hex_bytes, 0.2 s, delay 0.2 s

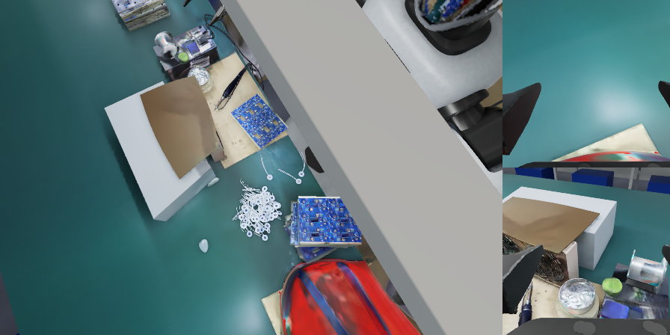R -156 680 614, -62 27 -74, -77 -1 64, 98. L 59 698 -285, -80 60 -6, -7 0 100, 98. Camera 912, 0 97 24, 100 0 0

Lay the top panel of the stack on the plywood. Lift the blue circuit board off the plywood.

76C71F8E88316AF5B718985F8F18697EB7E3A980FF
